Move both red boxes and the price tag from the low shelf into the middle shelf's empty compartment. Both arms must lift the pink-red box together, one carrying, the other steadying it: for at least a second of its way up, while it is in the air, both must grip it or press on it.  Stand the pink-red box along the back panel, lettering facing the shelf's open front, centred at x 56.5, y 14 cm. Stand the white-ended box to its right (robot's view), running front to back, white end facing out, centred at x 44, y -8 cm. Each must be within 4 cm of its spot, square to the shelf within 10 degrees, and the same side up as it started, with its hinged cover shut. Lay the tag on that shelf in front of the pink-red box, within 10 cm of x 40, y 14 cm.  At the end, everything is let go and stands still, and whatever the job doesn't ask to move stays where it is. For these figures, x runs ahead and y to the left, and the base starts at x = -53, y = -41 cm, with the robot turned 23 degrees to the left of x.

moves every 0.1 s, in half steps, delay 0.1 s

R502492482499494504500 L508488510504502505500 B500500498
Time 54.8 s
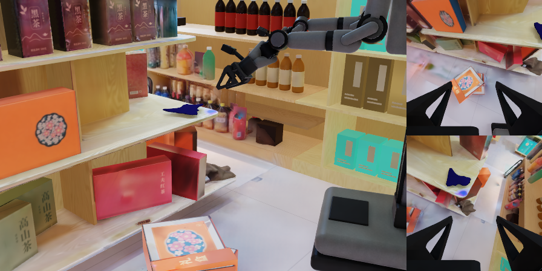C520 R565596760434565539534479592089e672543709 L517596629427566515537520591089e631543597

R506488464498488507500 L516474520508504512500
R511482437495482510500 L529460534517506517500
R515484423492478513500 L536452542518508521500
R518478407492474518500 L546442552521508524500
R519474400492472520500 L550438557524508525500
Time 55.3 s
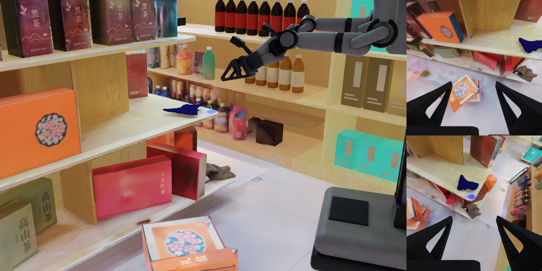C520 R566590748424559529526485596089e681545707 L523588636420554525538515591089e640546596

R521472391492470520500 L552434558525510527500e572518506
R521472391492468518500 L552434556525510527500e569516509
R521470391492468518500 L552434558525510527500
R520470389490470520500e554498485 L551432560525510527500
R522470388490470520500e550496486 L543438550521510524500
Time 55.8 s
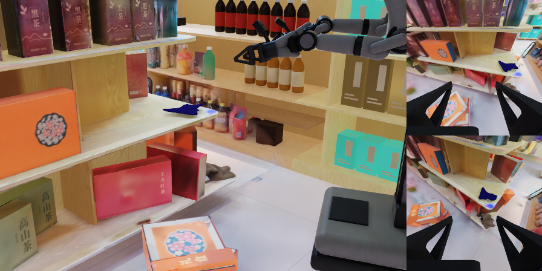C520 R569580723410544506504494600089e696546704 L535572650413527541543505590089e655550596

R522472388492468520500 L536446540518508521500
R521468391492468520500 L526456531515506518500
R521466391492470520500 L523464528512504515500
R521466393495470521500 L512478517505502507500e516502515
R522468395494470519500 L505488507e511502513
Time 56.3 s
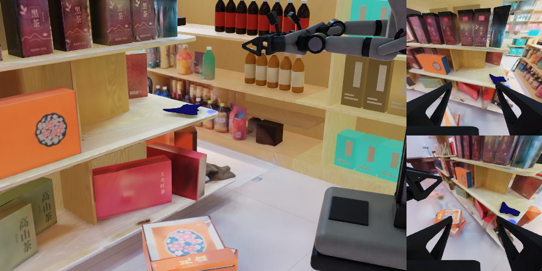C520 R573571696405525480480501598089e705545702 L542563659412508547547500588089e661550597

R518472409495474517500 L501488502
R516474420497476516500 L500490500
R514482438498482511500e503494514 L500492500
R512490451498486507500e499494515 L500492500
R508496474501490504500 L500494500
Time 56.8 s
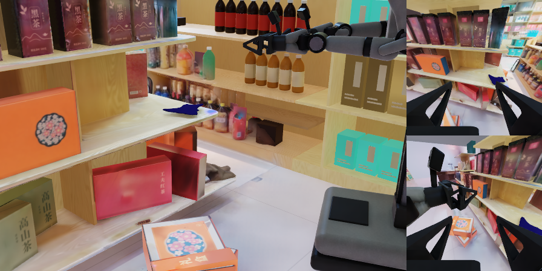C520 R576564678408511463463502593089e708545702 L543562659412507548548499588089e662550598

R502500495 L500496500
R503506497
R503506497
R503506497
R503504497
R501504497
hold
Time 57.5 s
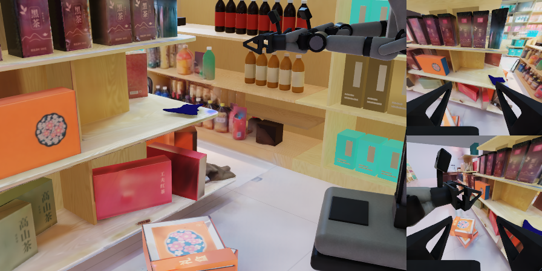C520 R577563675409510460460501592089e708544703 L543561660412507548548500588089e662551598

R502516499e500514500 L500514500e500514500
R501528497e502528499 L500528500e500528500
R501540497e502540499 L500540500e500540500
R501544497e502542499 L500544500e500542500
R501544497e502544499 L500544500e500544500
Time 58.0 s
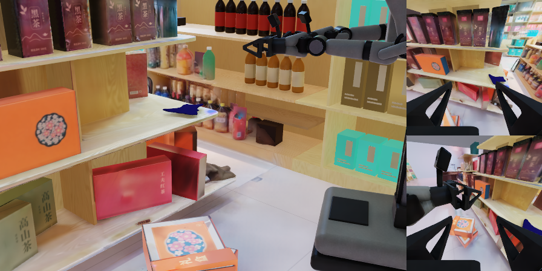C520 R577567675409510460460501592089e708548703 L543565660412507548548500588089e662555598

R501544497e502544499 L500544500e500544500
R501544497e502544499 L500544500e500544500
R501544497e502544499 L500544500e500542500
R501544497e502544499 L500544500e500542500
R501544497e500544500 L500544500e500544500
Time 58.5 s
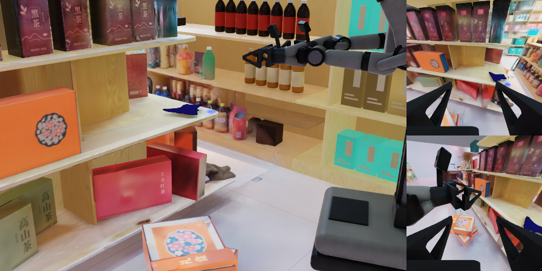C520 R577576675409510460460501592089e708557703 L543574659412507548548500588089e662563598

R499542498e500544500 L500544500e500544500
R501544497e500544500 L500544500e500544500
R501544497e502544499 L500544500e500544500
R501544497e502544499 L500544500e500544500
R500544500e500544500 L500544500e500542500
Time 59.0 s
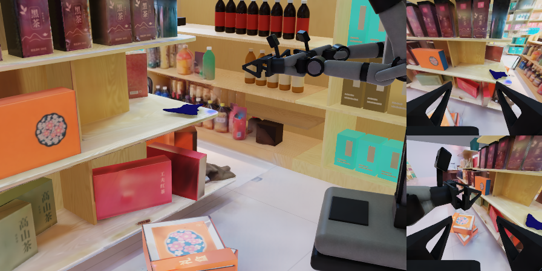C520 R577585675409510460460501592089e708566703 L543583660412507548548500588089e662572598

R500544500e500542500 L500544500e500542500
R502542499e500544500 L500544500e500542500
R501544497e502544499 L500544500e500544500
R500544500e500544500 L500544500e500544500
R500544500e499544498 L500544500e500544500
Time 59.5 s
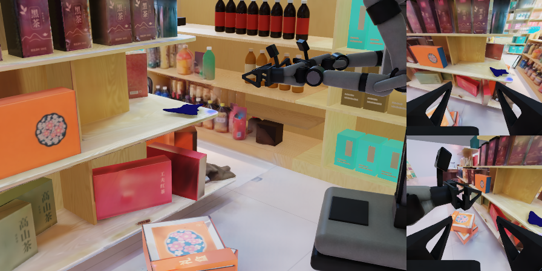C520 R577593675409510460460501592089e708574703 L543591660412507548548500588089e662580598

R499544498e499544498 L500544500e500544500
R500542500e499544498 L500544500e500544500
R500542500e500544500 L500544500e500544500
R500544500e500544500 L500544500e500544500
R500544500e499544498 L500544500e500544500
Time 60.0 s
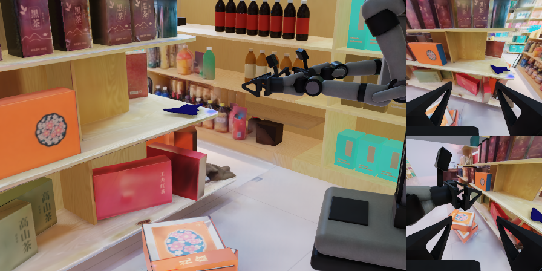C520 R577602675409510460460501592089e708583703 L543600660412507548548500588089e662590598

R500544500e501544497 L500544500e500544500
R500542500e499544498 L500544500e500544500
R500542500e500544500 L500544500e500544500
R500544500e500544500 L500544500e500544500
R500544500e499544498 L500544500e500544500
